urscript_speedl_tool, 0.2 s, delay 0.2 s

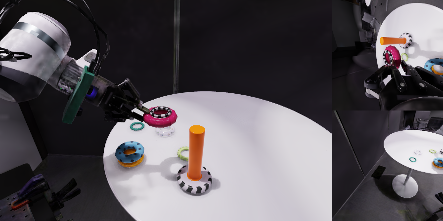R -71 274 477, 83 55 2, -55 83 -3, 26. Camera 481, -1 48 88, 100 2 0

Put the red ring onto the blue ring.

speedl(in_tool([-0.046, 0.124, -0.034, -0.02, 0.01, 0.01]), a=5)
rq_move(255)
